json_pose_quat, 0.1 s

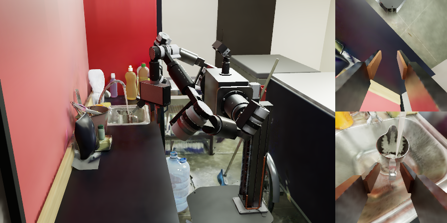R 519 -282 39, 61 -31 -73, -40 -91 4, 35. L 430 445 251, -1 0 -100, -67 74 1, 28. Camera 512 1775 774, -9 -93 -34, -99 10 0
{"right": {"position": [0.519, -0.282, 0.039], "rotation": [0.096, 0.911, -0.185, 0.356], "gripper": 0.035}, "left": {"position": [0.430, 0.445, 0.251], "rotation": [0.003, 0.358, -0.934, -0.002], "gripper": 0.028}}

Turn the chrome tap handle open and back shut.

{"right": {"position": [0.524, -0.259, 0.061], "rotation": [0.139, 0.907, -0.135, 0.374], "gripper": 0.034}, "left": {"rotation": [0.003, 0.359, -0.933, -0.003]}}
